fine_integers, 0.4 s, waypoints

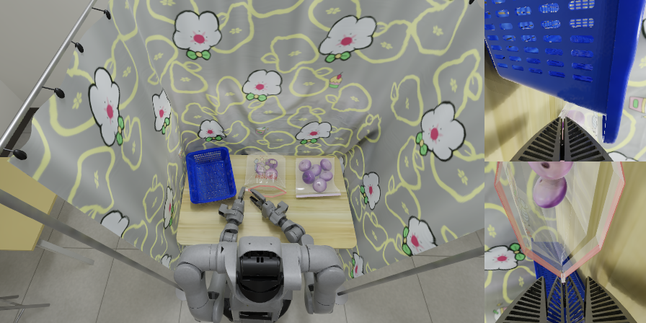R 446 9 66, 73 64 -22, -31 2 -95, 54. L 486 61 58, 94 -21 -26, 26 -2 97, 2. Camera -179 38 1428, 53 2 -85, 1 -100 -2
44585,904,6574,-15605,9317,-4491,5411,48612,6110,5766,14868,12313,9050,168

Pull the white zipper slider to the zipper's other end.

47801,3292,6005,-15574,9335,-4491,1446,48663,6159,5785,14906,12237,9071,0
